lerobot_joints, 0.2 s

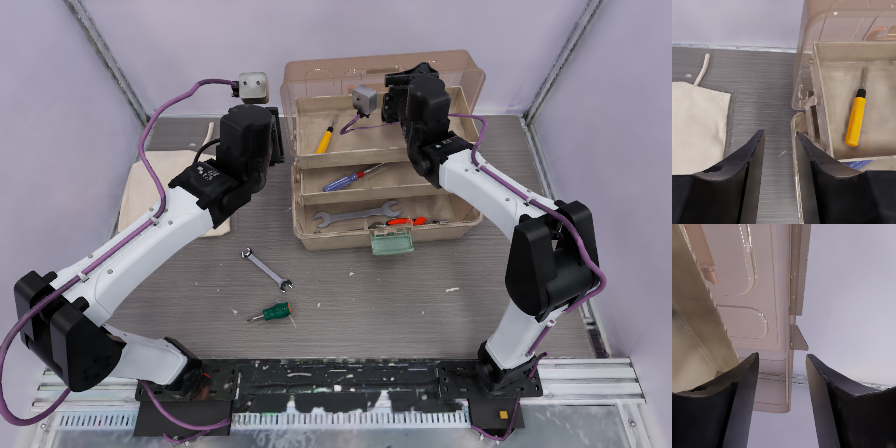R joints 23 102 81 14 19 -88, 539 -173 321, 99 8 -13, 13 1 99, 45. L joints -35 83 75 -14 -34 -13, 404 136 300, 95 2 -33, 3 -100 1, 30. Camera -112 -5 864, 49 1 -87, -1 -100 -1
{"right_j1.pos": 22.8, "right_j2.pos": 102.1, "right_j3.pos": 80.6, "right_j4.pos": 13.8, "right_j5.pos": 18.6, "right_j6.pos": -87.6, "right_grip.pos": 50, "left_j1.pos": -34.6, "left_j2.pos": 83.2, "left_j3.pos": 74.8, "left_j4.pos": -14.4, "left_j5.pos": -34.1, "left_j6.pos": -13.2, "left_grip.pos": 33}

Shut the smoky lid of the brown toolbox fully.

{"right_j1.pos": 22.4, "right_j2.pos": 103.1, "right_j3.pos": 81.4, "right_j4.pos": 14.3, "right_j5.pos": 18.1, "right_j6.pos": -88.0, "right_grip.pos": 50, "left_j1.pos": -34.6, "left_j2.pos": 83.2, "left_j3.pos": 74.8, "left_j4.pos": -14.4, "left_j5.pos": -34.1, "left_j6.pos": -13.2, "left_grip.pos": 33}
